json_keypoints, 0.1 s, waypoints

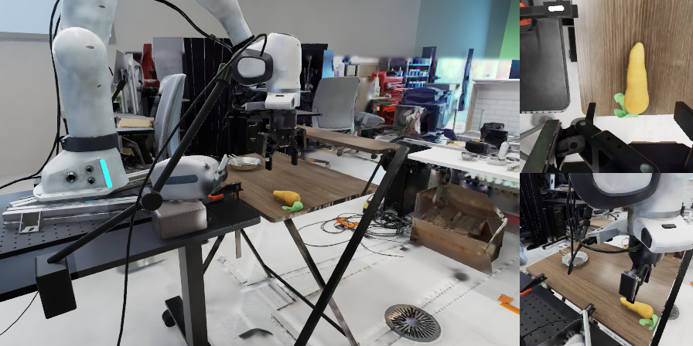R 443 -223 111, 1 2 -100, 100 3 1, 85. Camera -54 -945 370, 49 82 -30, 86 -51 0
{"arm": {"points": [442.6, -225.7, 231.4, 390.9, -224.6, 111.1, 495.6, -221.5, 111.7]}}

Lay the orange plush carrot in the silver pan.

{"arm": {"points": [455.0, -231.0, 225.5, 402.5, -232.1, 105.6, 507.4, -228.7, 105.5]}}
